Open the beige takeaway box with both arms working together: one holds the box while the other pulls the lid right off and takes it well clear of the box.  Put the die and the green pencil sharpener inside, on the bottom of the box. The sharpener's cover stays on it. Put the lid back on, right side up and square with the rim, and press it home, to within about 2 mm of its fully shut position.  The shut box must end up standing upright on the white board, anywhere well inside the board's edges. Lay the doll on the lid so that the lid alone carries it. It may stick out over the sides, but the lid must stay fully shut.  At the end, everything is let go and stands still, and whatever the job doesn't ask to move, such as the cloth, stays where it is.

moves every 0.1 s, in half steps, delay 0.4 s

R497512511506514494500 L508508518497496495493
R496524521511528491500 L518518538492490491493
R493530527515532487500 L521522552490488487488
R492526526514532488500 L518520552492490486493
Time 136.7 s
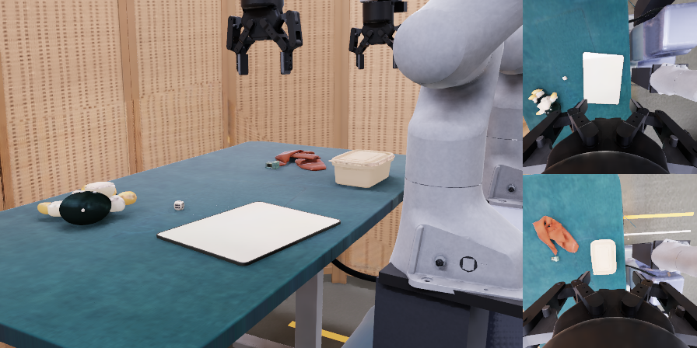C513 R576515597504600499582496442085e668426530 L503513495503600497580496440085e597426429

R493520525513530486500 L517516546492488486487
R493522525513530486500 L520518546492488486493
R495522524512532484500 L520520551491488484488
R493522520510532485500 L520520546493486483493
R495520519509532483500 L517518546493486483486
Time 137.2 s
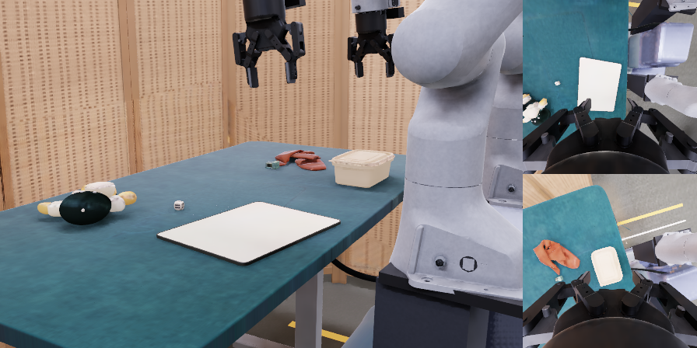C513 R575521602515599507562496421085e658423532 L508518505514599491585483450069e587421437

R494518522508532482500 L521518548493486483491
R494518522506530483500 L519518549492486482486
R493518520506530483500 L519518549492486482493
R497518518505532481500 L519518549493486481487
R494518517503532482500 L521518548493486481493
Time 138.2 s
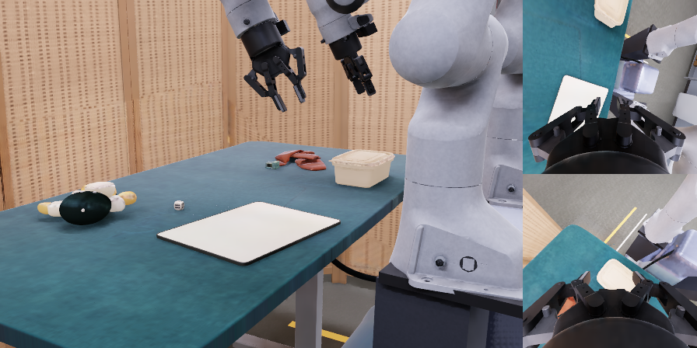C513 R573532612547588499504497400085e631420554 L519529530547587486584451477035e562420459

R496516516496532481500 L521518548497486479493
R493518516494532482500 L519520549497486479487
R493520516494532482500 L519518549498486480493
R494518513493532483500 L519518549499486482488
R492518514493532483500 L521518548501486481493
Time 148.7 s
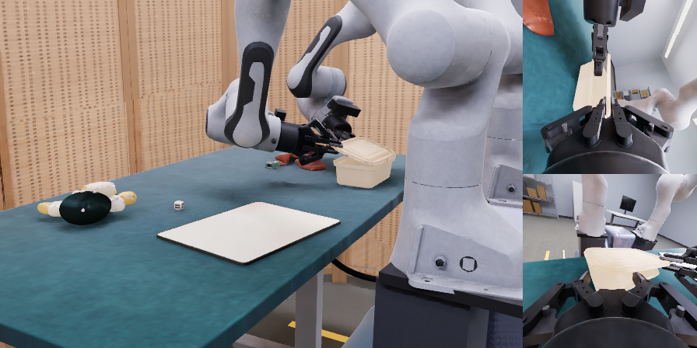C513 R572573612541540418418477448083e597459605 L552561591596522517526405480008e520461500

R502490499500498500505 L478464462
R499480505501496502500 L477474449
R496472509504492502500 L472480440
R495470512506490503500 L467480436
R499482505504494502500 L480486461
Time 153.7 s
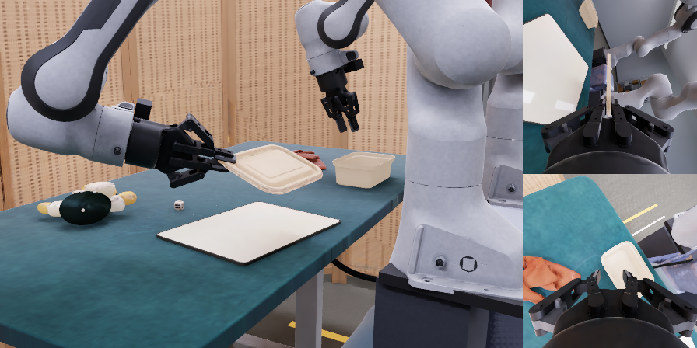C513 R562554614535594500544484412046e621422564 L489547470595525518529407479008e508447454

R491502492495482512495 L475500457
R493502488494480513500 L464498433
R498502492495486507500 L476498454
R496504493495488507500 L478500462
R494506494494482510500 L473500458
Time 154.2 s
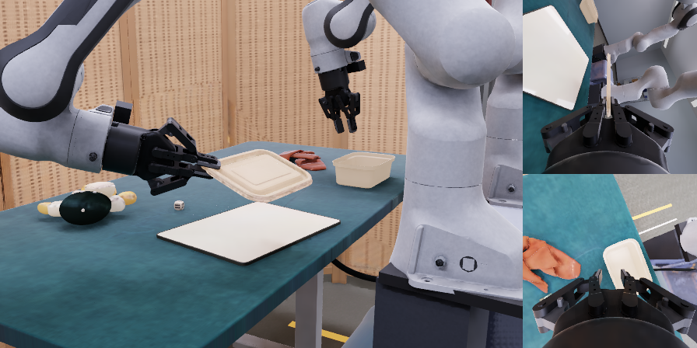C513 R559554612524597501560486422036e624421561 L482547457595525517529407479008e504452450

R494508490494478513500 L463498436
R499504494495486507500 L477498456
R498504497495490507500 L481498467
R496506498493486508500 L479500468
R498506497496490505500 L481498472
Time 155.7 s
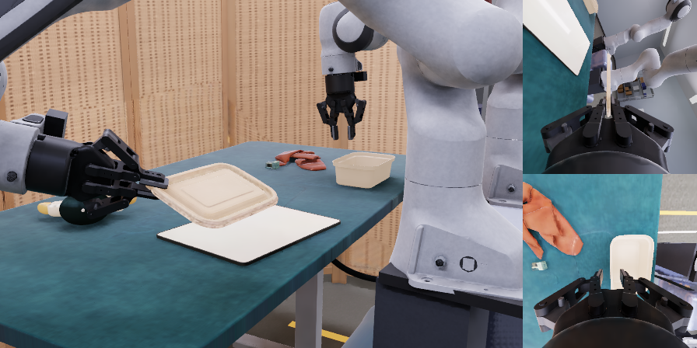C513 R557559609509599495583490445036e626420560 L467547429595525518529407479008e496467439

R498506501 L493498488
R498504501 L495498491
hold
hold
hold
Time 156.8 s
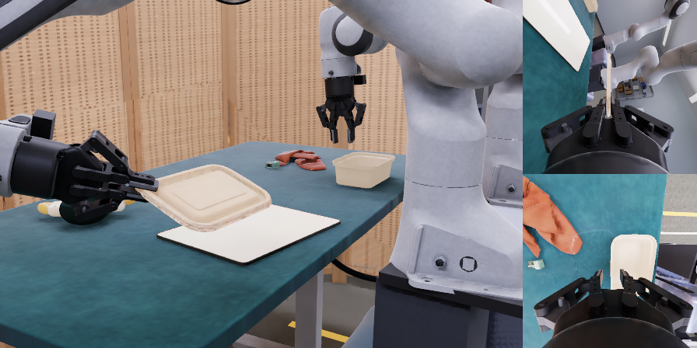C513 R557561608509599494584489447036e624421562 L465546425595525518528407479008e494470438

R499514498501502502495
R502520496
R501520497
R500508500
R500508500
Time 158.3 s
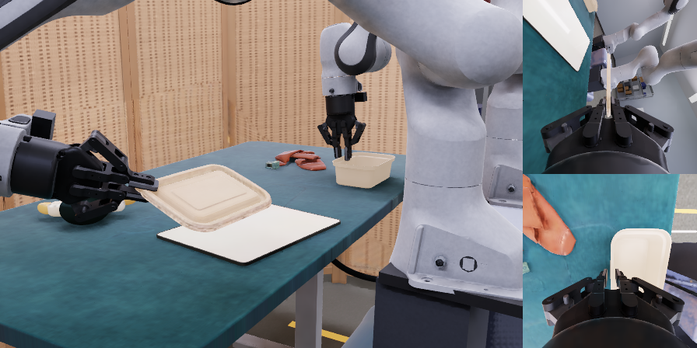C513 R558572607508599494584490446013e618424567 L465546425595525518528407478008e494470438

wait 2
R501476497
R501452497
R492430486
R484432472
R475452461
R474466459
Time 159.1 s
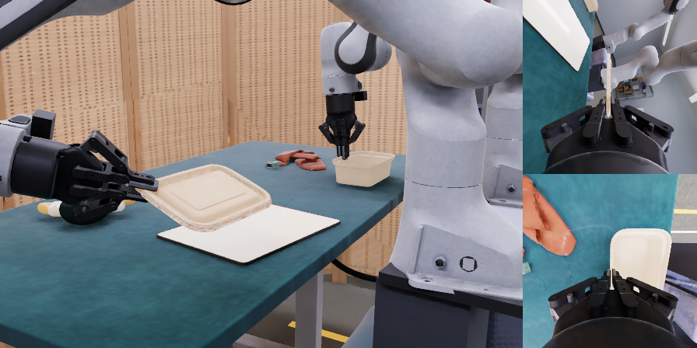C513 R558568607508600495584490447003e621423565 L465546425595525518528407478008e494470438

R471478457500498500497
R469482455500496500497
R468484454497496499497
R470486453
R468490454500498500497
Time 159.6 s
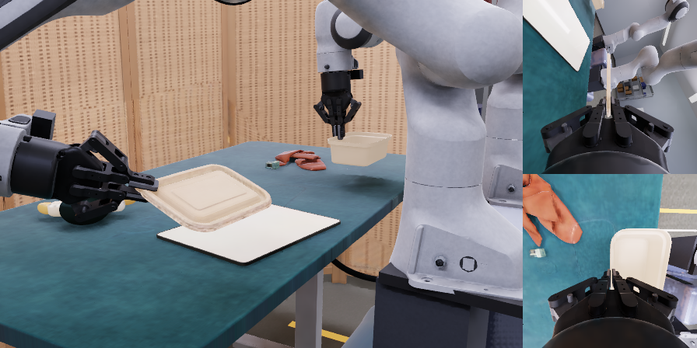C513 R553556600508600495584490447003e627420557 L465546425595525518528407478008e494470438

R467494452500496500497
R468498454500496500497
R466498457500496500497
R466498453500496500497
R467498452499496498497
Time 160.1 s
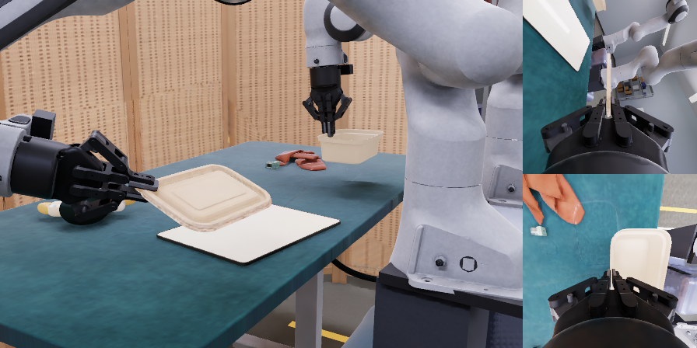C513 R544553588509600495587490451003e627420555 L465546425595525518528407478008e494470438

R464498449499494498497
R459498445500494500497
R457498442500494500497
R474498462
R477498472500498500497
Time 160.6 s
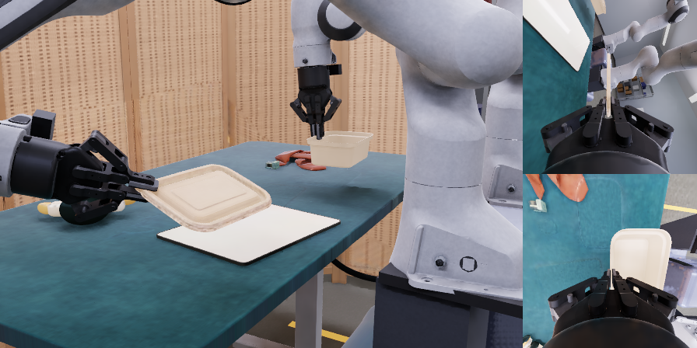C513 R536553576509599495589490455003e623421554 L465546425595525518528407478008e494470438

R475500468502496499497
R466500450502494499497
R465500448499496498497
R469496458500496500497
R469496458500494500497
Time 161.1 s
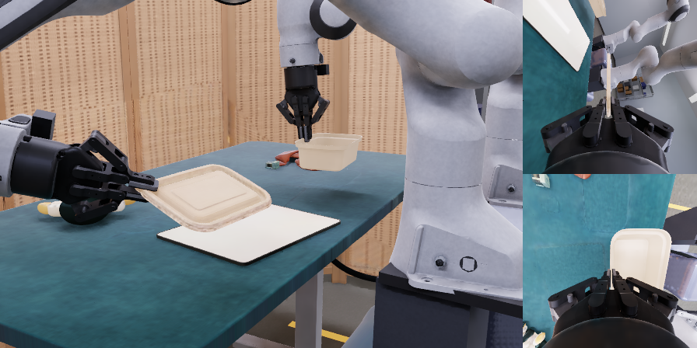C513 R528552565509600495591490460003e618422555 L465546425595525518528407478008e494470438

R464498447500494500497
R460500442499494498497
R455498443501494497497
R472498463
R478496469500498500497
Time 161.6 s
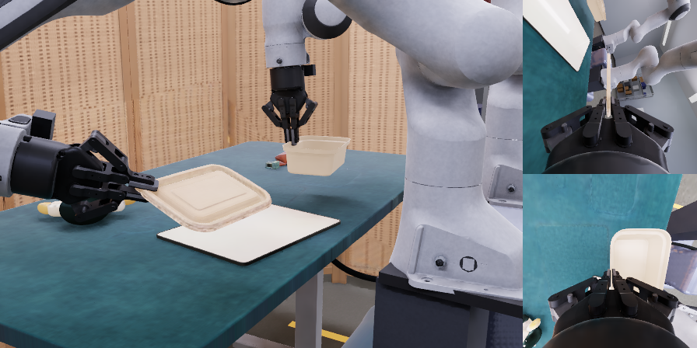C513 R519552552509600496593490465003e612424555 L465546425595525518528407478008e494470438

R477498467500496500497
R465498451500494500497
R464500449502494499497
R468498456
R468496456500496500497
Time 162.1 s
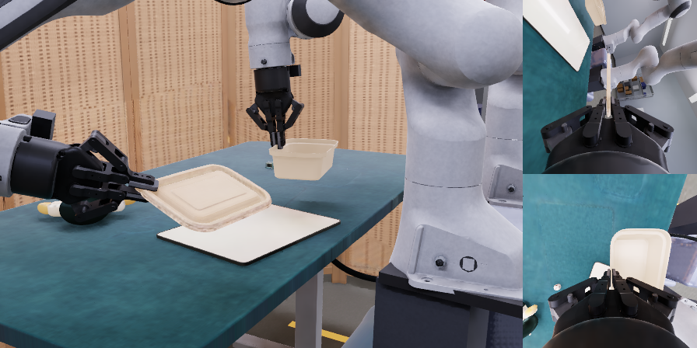C513 R510552540509599496595490470003e604428555 L465546425595525518528407478008e494470438

R467496452
R467498455500496500497
R467500455502494499497
R467500455500496500497
R467500455499496498497
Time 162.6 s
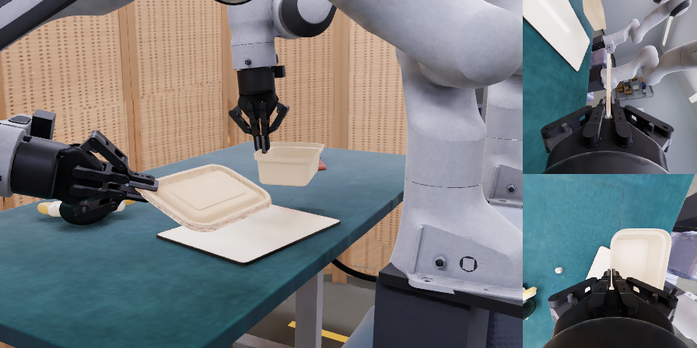C513 R502552528509600497596490474003e597432555 L465546425595525518528407478008e494470438

R468502456
R467508455502496499497
R466510453
R471516457500496500497
R469518462
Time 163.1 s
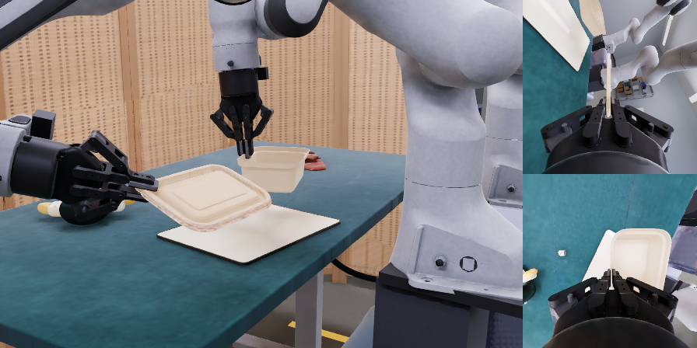C513 R494553517510599497597490479003e589438553 L465546425595525518528407478008e494470438

R474530467
R478534469
R487522482
R492516493
R495518499
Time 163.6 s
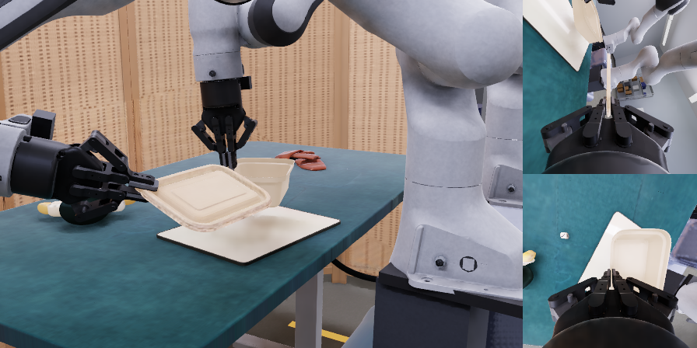C513 R486558506510599497598490482003e581446550 L465546425595525518528407478008e494470438

R497526495
R496522493
R495508496
R496504498
R499510498
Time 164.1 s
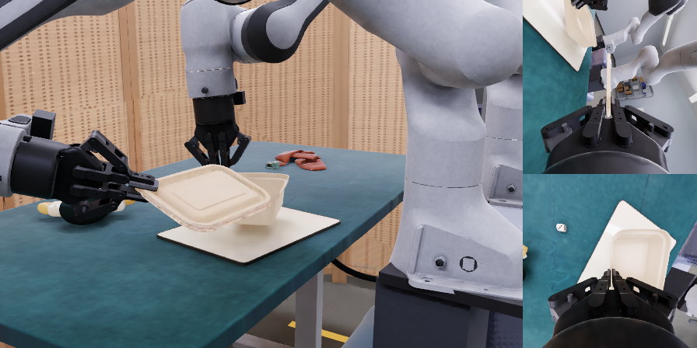C513 R484565503510599498598490482003e576451548 L465546425595525518528407478008e494470438

R499514498
R498512497
R498508497e498502489
hold
R498498497
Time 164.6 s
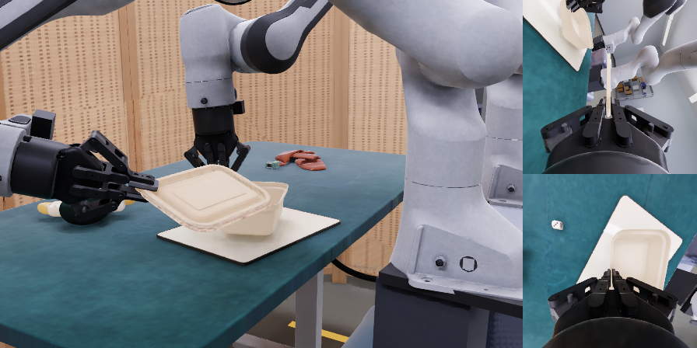C513 R483569502510599498598490482003e575453548 L465546425595525518528407478008e494470438

hold
hold
hold
R500498500500500500527
R500498500500500500527
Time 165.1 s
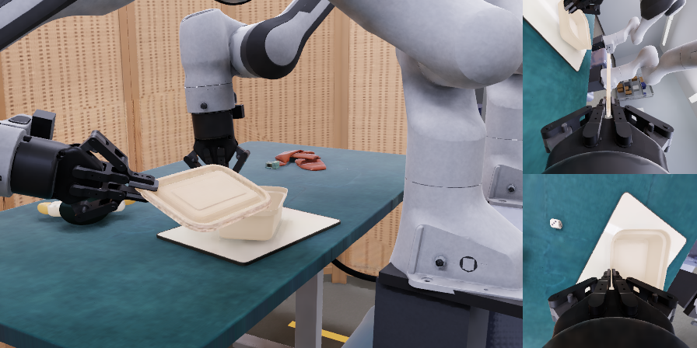C513 R483571502510600498598490482003e574454546 L465546425595525518528407478008e494470438

R500496500500500500525
R502496499500500500516
R499470503500500500507
R498446508
R502442524
R508460537
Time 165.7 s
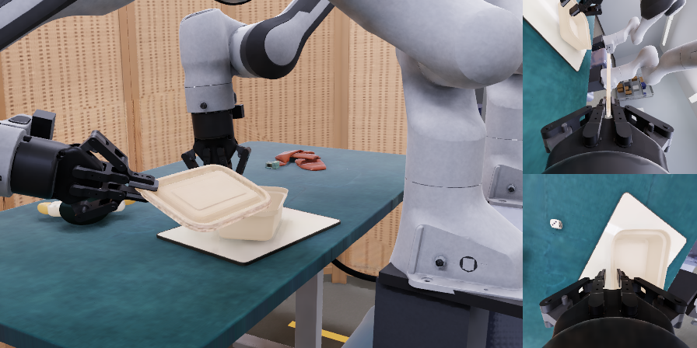C513 R483571502510600498598490482027e575453547 L465546425595525518528407478008e494470438

R511482547
R512484549
R512484549
R513488550
R513494550
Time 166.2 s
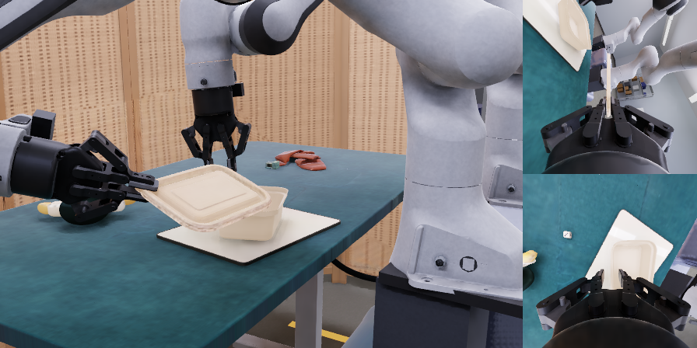C513 R483560508510599498598490482031e578448549 L465546425595525518528407478008e494470438

R514496552
R516496551
R513498550
R513498550
R513500550
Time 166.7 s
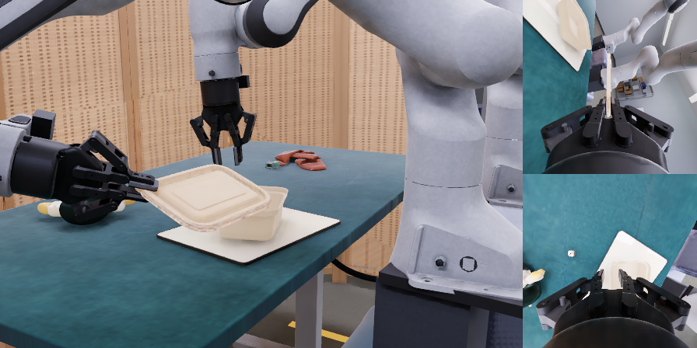C513 R486557522510599498598490482031e583443554 L465546425595525518528407478008e494470438

R515500558
R517500566
R517500569
R510498541
R510498538500500500505
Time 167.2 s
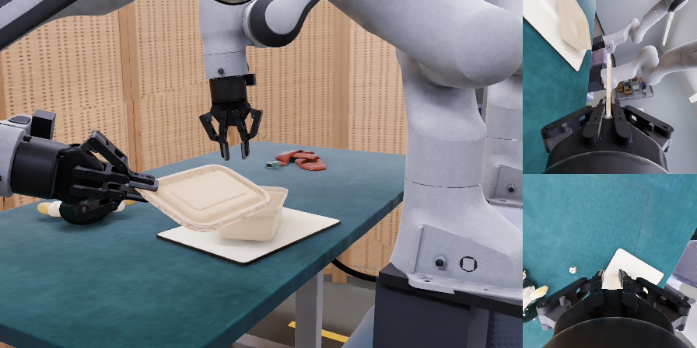C513 R489557538510599498598490482031e587440558 L465546425595525518528407478008e494470438

R515498549500500500505
R520500574
R511500547498502501500
R509500536499506503506
R511498547501506502506
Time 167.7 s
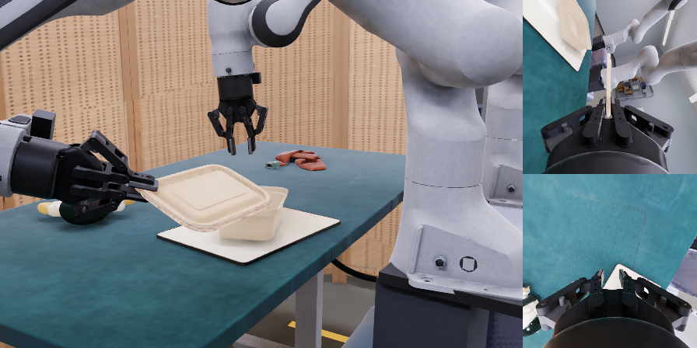C513 R492557550510599498598490482034e590437562 L465546425595525518528407478008e494470438

R518500575502508503500
R511502547
R511502535499506503506
R513498546501508502506
R515496574502510503500
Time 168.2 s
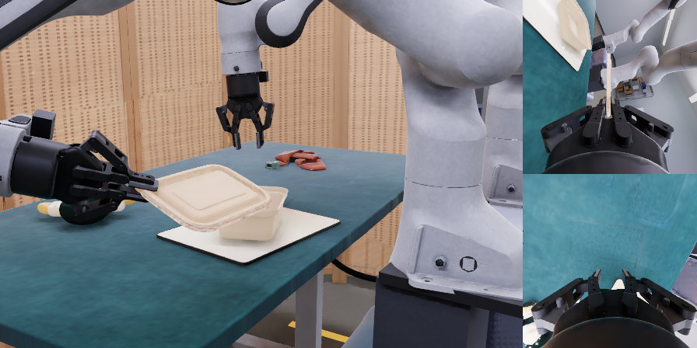C513 R496557566509600498597491477042e594435565 L465546425595525518528407478008e494470438

R511500547
R509502527499504503500
R510500533501506502500
R512498557501508502505
R512500557501508502505
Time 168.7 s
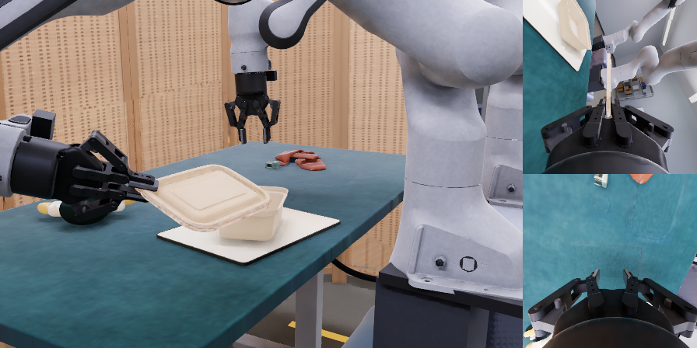C513 R499557581506600498595493471048e597434569 L465546425595525518528407478008e494470438

R510500550499508503506
R512500549501506502500
R512500553501506502505
R511500551502508503500
R511500551502508503505
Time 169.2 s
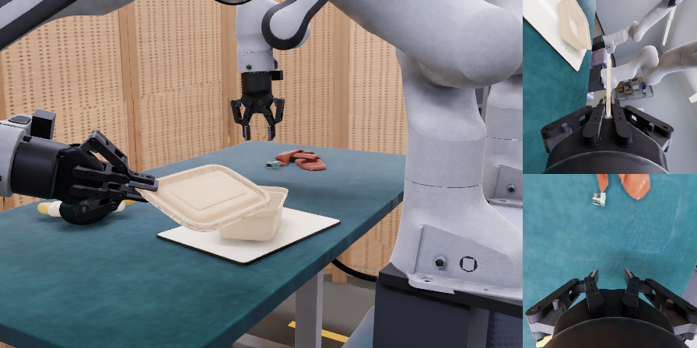C513 R502557593505600498593495464053e599434571 L465546425595525518528407478008e494470438

R513500550501508502500
R513500550501506502500
R508500551499506503500
R509504552499506503500
R508504553501506502500
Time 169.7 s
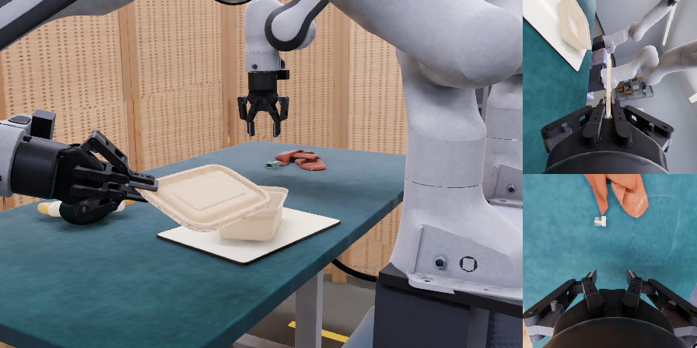C513 R505557607503600499591497458061e600434575 L465546425595525518528407478008e494470438

R509506552501506502500
R508506551501506502500
R509510552501506502500
R508512551
R503508529
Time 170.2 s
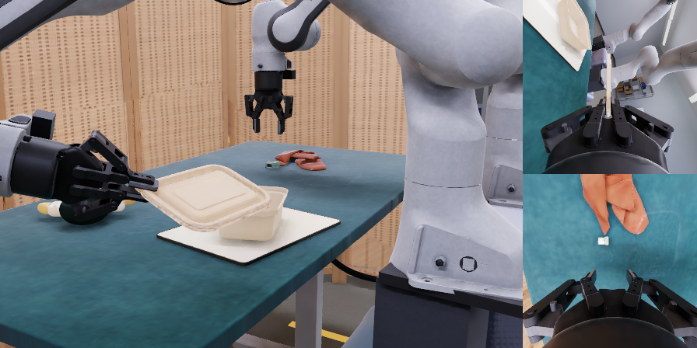C513 R508557621501600499588499452062e601435578 L465546425595525518528407478008e494470438

R502510524
R504512523
R506516531
R502512520
R497512506
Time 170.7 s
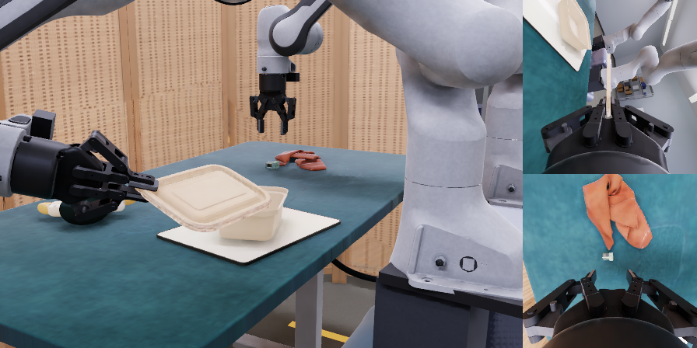C513 R511559632500600500586500449062e601437583 L465546425595525518528407478008e494470438

R498514501
R499518505
R500516507
R499512505
R500514504
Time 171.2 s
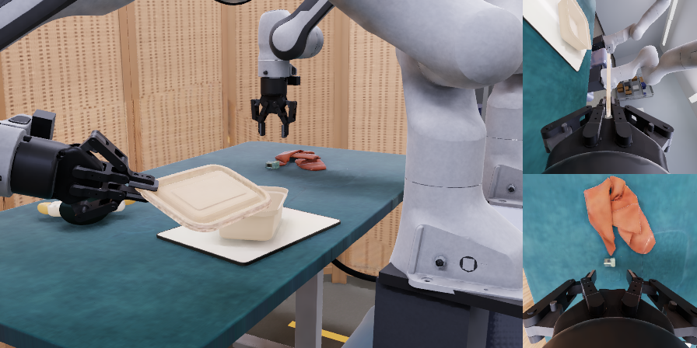C513 R512563636500600499586500449062e600439585 L465546425595525518528407478008e494470438

R500514504
R499508503
hold
hold
hold
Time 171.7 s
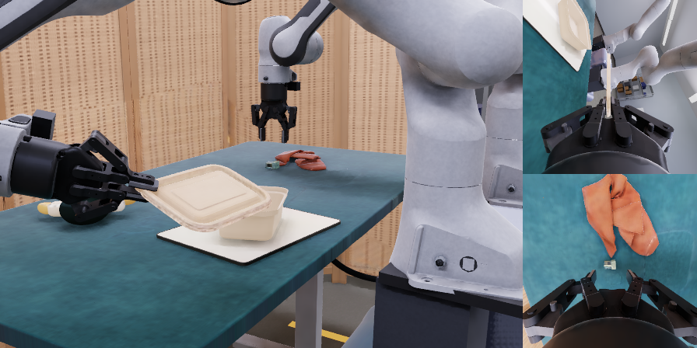C513 R512566637500600499586500449062e599441586 L465546425595525518528407478008e494470438

hold
R498518501
R497536502
R492550502
R493544504
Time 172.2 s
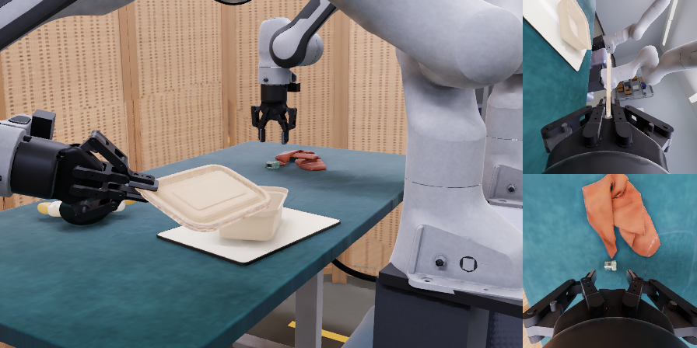C513 R512567638500600500586500449062e598442587 L465546425595525518528407478008e494470438

R497522502
R499516503
R499518503
R499524503
R497520502
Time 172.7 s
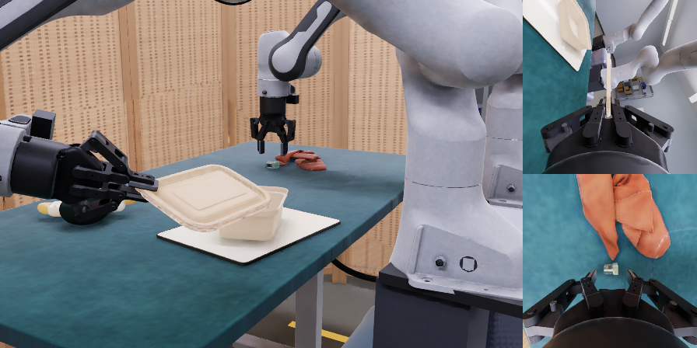C513 R511576638500600499586500449062e595446590 L465546425595525518528407478008e494470438

R497510502
R497508502
R499514503
R499518503
R499514503
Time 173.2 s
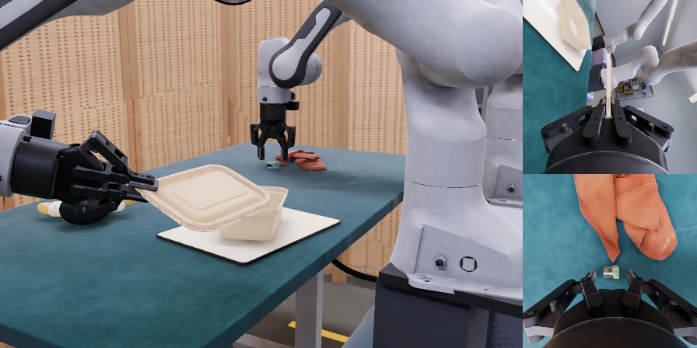C513 R511580638500600499586500449062e593448591 L465546425595525518528407478008e494470438

R498506501501498502460
R498500501500498500460
R500502500500500500460
R500502500500500500460
R498502501500500500461
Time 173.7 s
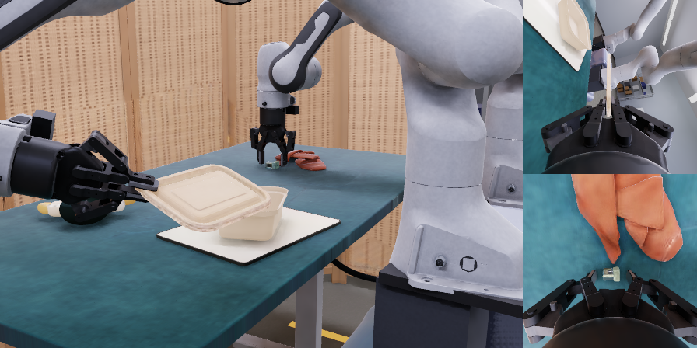C513 R511583638500600500586500450060e592449591 L465546425595525518528407478008e494470438

R498502501500500500467
R498502501500500500467
R500502500500500500467
hold
hold
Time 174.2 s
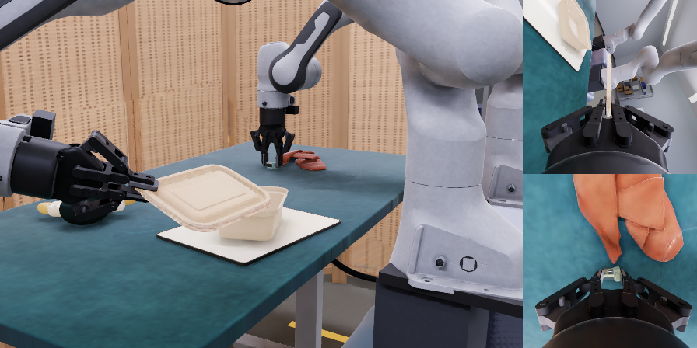C513 R511583638500600500587500450033e593449591 L465546425595525518528407478008e494470438

R500474500
R500446500
R500414488
R501406474
R500420440500486500490
R498432416500472500490
R499458418500472500490
R500474440500476500490
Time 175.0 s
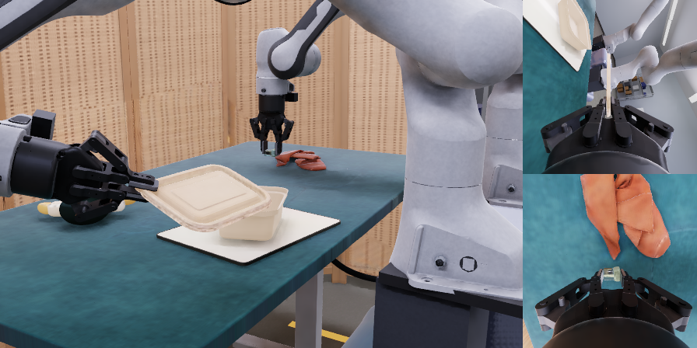C513 R510571637500600500587500450033e596444588 L465546425595525518528407478008e494470438

R500490456500476500490
R498490448500476500490
R497488444500474500490
R498492445500474500490
R499496447500474500490
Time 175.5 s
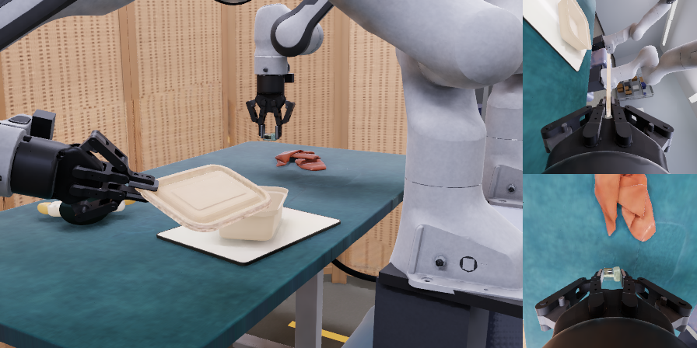C513 R509560620500600500596500471033e602435579 L465546425595525518528407478008e494470438

R498496445501472502490
R498494445501472502490
R498494445500472500490
R497494446502470499490
R497494446502470499490
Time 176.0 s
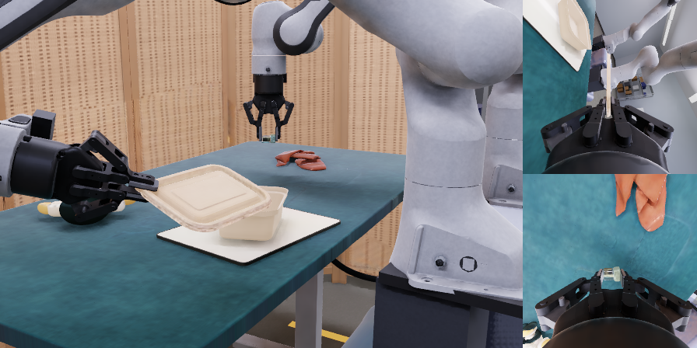C513 R508559605500600499600500495033e603433575 L465546425595525518528407478008e494470438

R499494447500472500490
R499496447500470500490
R499496447501470502490
R497496444501470502490
R498494445500470500490
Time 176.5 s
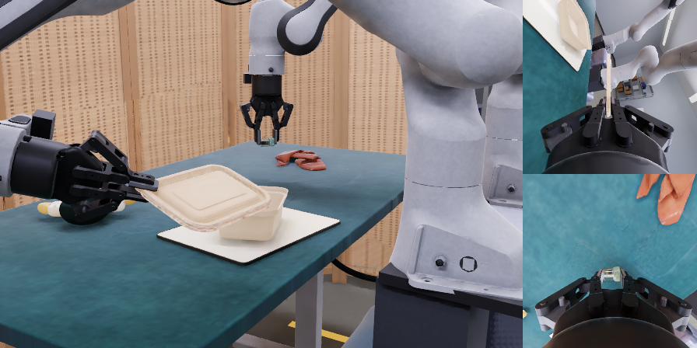C513 R506558590500600500597500523033e603431571 L465546425595525518528407478008e494470438

R498494448502470499490
R498496448502472499490
R497496446500472500490
R498496448500470500490
R496496449500470500490
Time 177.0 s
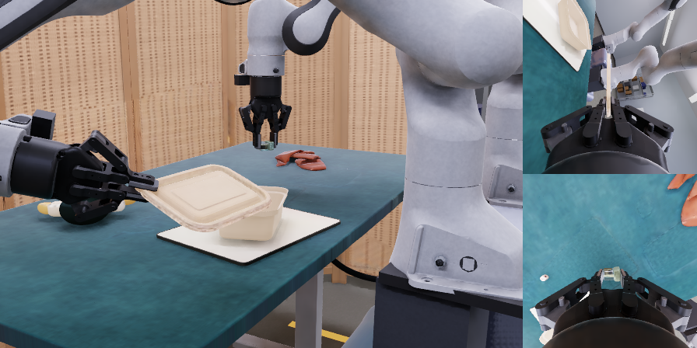C513 R505558575500600499587501550033e603430568 L465546425595525518528407478008e494470438

R497498446502472499490
R497498446500472500490
R495496447500472500490
R496496449500472500490
R495498447502472499490
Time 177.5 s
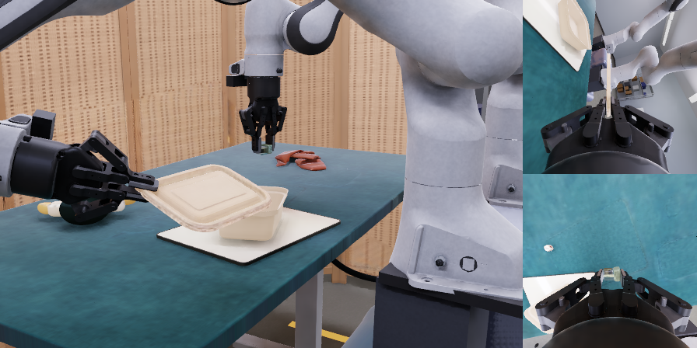C513 R504558560500600499569501572033e602430565 L465546425595525518528407478008e494470438

R497498446502474499490
R495496447500476500490
R495496447500476500490
R495498447502476499490
R495498447502476499490
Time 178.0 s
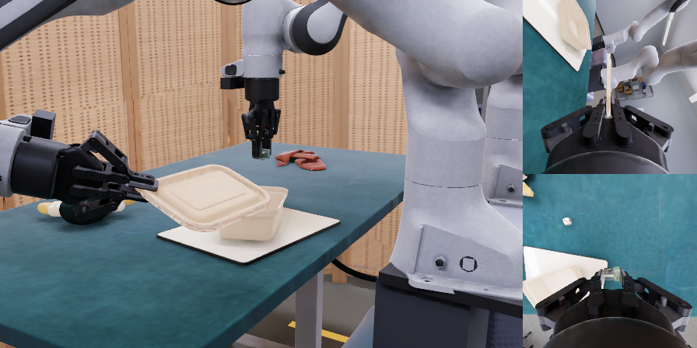C513 R502558545500600499548501588033e600431563 L465546425595525518528407478008e494470438

R494502441501480502490
R493504437501484502490
R493508432502484499490
R494504457502490499490
R493512465
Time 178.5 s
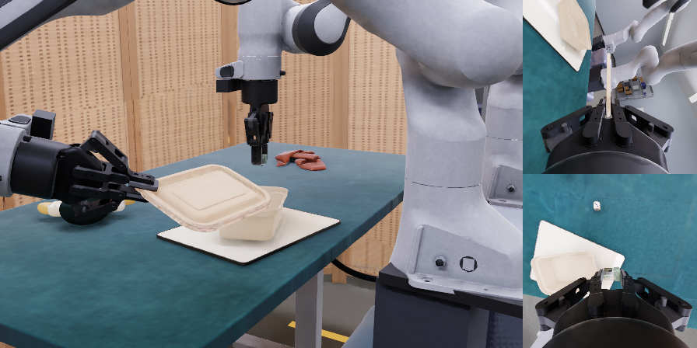C513 R501558530500600499527501596033e596433561 L465546425595525518528407478008e494470438

R494524457
R494536434
R493520460
R493522483
R494530490
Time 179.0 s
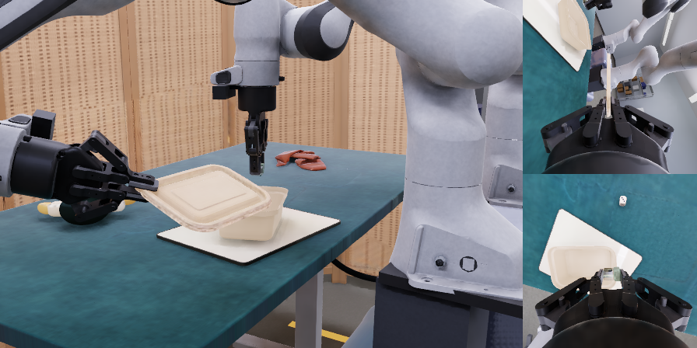C513 R500561516501600499518500598033e591436559 L465546425595525518528407478008e494470438

R498530485
R497526490
R493518504
R497526499
R498522497
